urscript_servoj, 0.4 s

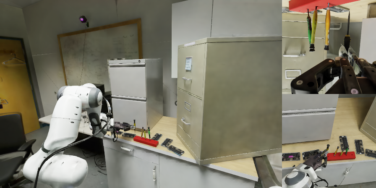R joints 22 29 10 -115 -100 104 142, 675 133 118, 73 -66 -19, 67 74 0, 11. Camera -193 -564 669, 80 56 -23, 57 -82 -4
servoj([0.3836, 0.5063, 0.1790, -2.0054, -1.7468, 1.8172, 2.4787])
rq_move(224)

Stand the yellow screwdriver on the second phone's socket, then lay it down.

servoj([0.4285, 0.6457, 0.2698, -1.6904, -1.5742, 1.8087, 2.2626])
rq_move(255)
